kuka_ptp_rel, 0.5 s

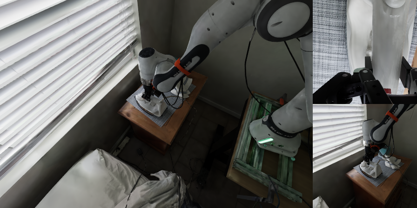R joints -8 45 19 -101 -22 142 25, 639 105 111, -1 1 -100, 2 100 1, 35. Camera 367 494 818, 26 -45 -86, -86 -51 0

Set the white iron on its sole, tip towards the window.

PTP_REL {A1 -0.01, A2 -0.04, A3 -0.02, A4 -0.08, A5 0.03, A6 0.03, A7 0.00}
GRIP(0.0)
